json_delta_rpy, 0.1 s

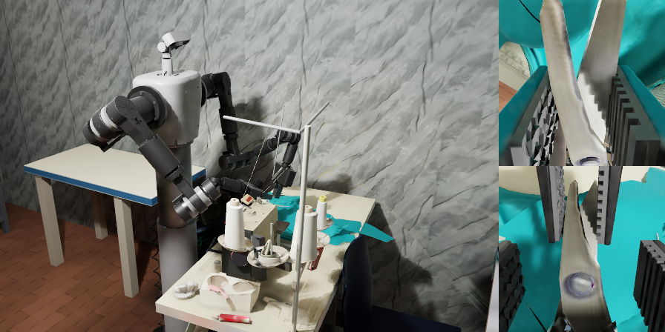R 380 173 158, 61 66 -43, 74 -68 0, 44. L 413 210 150, -23 -25 -94, 69 -72 3, 19. Camera 953 -1610 984, -33 88 -34, 94 35 0

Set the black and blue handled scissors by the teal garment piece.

{"right": {"position": {"x": -1.7, "y": -1.9, "z": 1.7}}, "left": {"position": {"x": 1.5, "y": 2.1, "z": -0.8}, "grip": 0.00}}
